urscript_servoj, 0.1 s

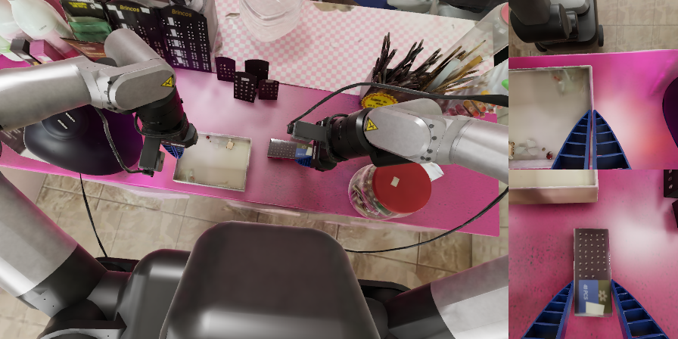R joints 39 -149 -37 -119 30 -30 26, 340 -117 35, 6 46 -89, 100 -8 2, 47. L joints 54 153 61 -102 -48 -75 52, 304 199 49, -28 2 -96, 6 100 0, 3. Camera 134 -11 718, 21 2 -98, 8 -100 0
servoj([0.6893, -2.5991, -0.6519, -2.0691, 0.5160, -0.5322, 0.4560]) # right
rq_move(138) # right
servoj([0.9451, 2.6700, 1.0568, -1.7793, -0.8348, -1.3130, 0.9146]) # left
rq_move(248) # left

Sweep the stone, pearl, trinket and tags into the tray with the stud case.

servoj([0.7243, -2.6125, -0.6553, -2.0695, 0.5193, -0.5026, 0.4457]) # right
rq_move(165) # right
servoj([0.9179, 2.6960, 0.9932, -1.7836, -0.8098, -1.2707, 0.9374]) # left
rq_move(255) # left
